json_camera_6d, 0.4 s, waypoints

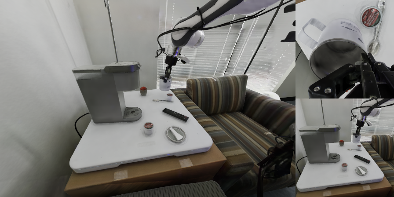R 127 -129 670, -17 83 52, -15 50 -85, 5. Camera 375, -2 -86 -50
{"arm": {"position": [0.127, -0.129, 0.670], "rotation": [0.974, 0.224, -0.040, -0.151, 0.504, -0.851], "gripper": 0.005}}

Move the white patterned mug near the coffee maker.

{"arm": {"position": [0.067, -0.064, 0.552], "rotation": [0.845, 0.415, -0.337, -0.511, 0.441, -0.738], "gripper": 0.000}}
